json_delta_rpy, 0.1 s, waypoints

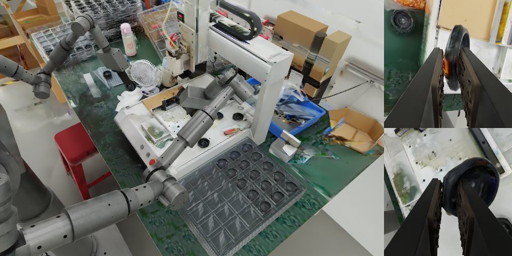R 611 -110 289, -9 52 -85, 84 -41 -34, 11. L 498 228 274, 23 -29 -93, 17 -93 33, 10. Camera 176 -721 1007, 40 55 -74, 81 -59 0

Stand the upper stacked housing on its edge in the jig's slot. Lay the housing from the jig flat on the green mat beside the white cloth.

{"right": {"position": {"x": 0.8, "y": 7.7, "z": 0.7}, "rotation": {"roll": 1.5, "pitch": 2.3, "yaw": -3.0}, "grip": 0.08}, "left": {"position": {"x": -9.0, "y": 13.5, "z": -10.5}, "rotation": {"roll": -0.9, "pitch": 0.1, "yaw": 0.0}, "grip": 0.07}}
